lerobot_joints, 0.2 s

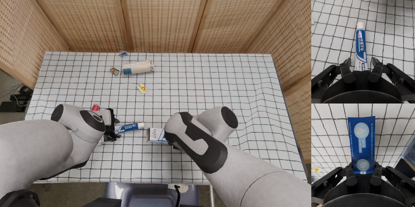R joints 4 2 13 -150 50 148 14, 399 -72 95, -4 42 -90, -100 -8 1, 50. L joints -13 14 8 -147 -67 152 89, 428 188 30, 9 -41 -91, -97 -24 1, 64. Camera 255 -5 857, 36 2 -93, 8 -100 1
{"right_j1.pos": 4.4, "right_j2.pos": 2.4, "right_j3.pos": 13.3, "right_j4.pos": -150.0, "right_j5.pos": 49.9, "right_j6.pos": 148.0, "right_j7.pos": 14.2, "right_grip.pos": 59, "left_j1.pos": -12.5, "left_j2.pos": 13.6, "left_j3.pos": 8.2, "left_j4.pos": -147.1, "left_j5.pos": -67.0, "left_j6.pos": 152.0, "left_j7.pos": 89.3, "left_grip.pos": 75}

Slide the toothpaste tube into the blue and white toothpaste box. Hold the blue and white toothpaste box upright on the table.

{"right_j1.pos": 4.4, "right_j2.pos": 2.4, "right_j3.pos": 13.3, "right_j4.pos": -150.0, "right_j5.pos": 49.9, "right_j6.pos": 148.0, "right_j7.pos": 14.2, "right_grip.pos": 12, "left_j1.pos": -12.4, "left_j2.pos": 15.3, "left_j3.pos": 7.8, "left_j4.pos": -146.1, "left_j5.pos": -68.7, "left_j6.pos": 152.4, "left_j7.pos": 90.8, "left_grip.pos": 75}
